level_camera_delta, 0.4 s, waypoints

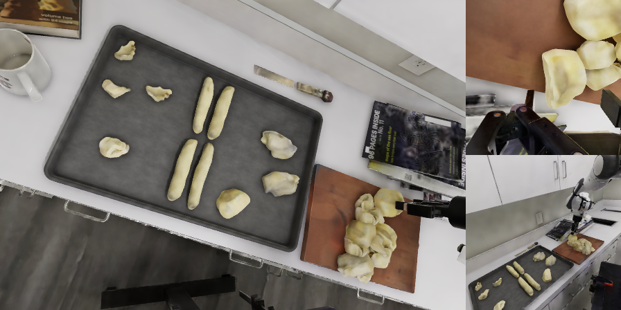R 698 629 43, -19 96 19, -98 -17 -9, 74. Camera 724, 31 93 21, 95 -32 0

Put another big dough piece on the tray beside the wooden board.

R489551511503502499499
